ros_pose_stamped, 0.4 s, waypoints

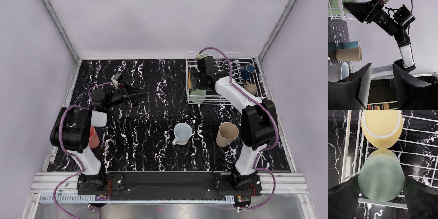R 442 -159 133, 65 8 -76, 13 -99 1, 67. L 336 111 218, 43 -90 9, 1 10 99, 37. Camera -174 12 952, 50 1 -86, 0 -100 -1
right_pose: {position: {x: 0.4421, y: -0.1590, z: 0.1325}, orientation: {x: -0.935, y: -0.061, z: -0.349, w: 0.018}}
right_gripper: {position: 0.0670}
left_pose: {position: {x: 0.3356, y: 0.1114, z: 0.2176}, orientation: {x: 0.654, y: 0.165, z: 0.143, w: 0.725}}
left_gripper: {position: 0.0370}

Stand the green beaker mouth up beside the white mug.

right_pose: {position: {x: 0.4491, y: -0.1564, z: 0.1395}, orientation: {x: -0.931, y: -0.064, z: -0.358, w: 0.023}}
right_gripper: {position: 0.0259}
left_pose: {position: {x: 0.3356, y: 0.1114, z: 0.2174}, orientation: {x: 0.654, y: 0.165, z: 0.142, w: 0.725}}
left_gripper: {position: 0.0384}
